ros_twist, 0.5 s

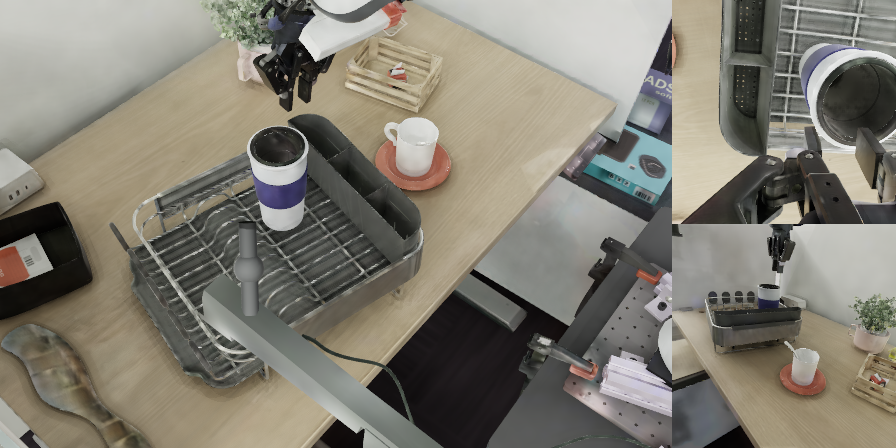R 640 186 282, 4 7 -100, 16 98 7, 30. Camera 102 780 988, 38 -50 -78, -78 -63 2

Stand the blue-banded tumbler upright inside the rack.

twist: {linear: {x: 0.000, y: 0.000, z: 0.010}, angular: {x: 0.00, y: 0.00, z: 0.01}}
gripper: {position: 0.030}
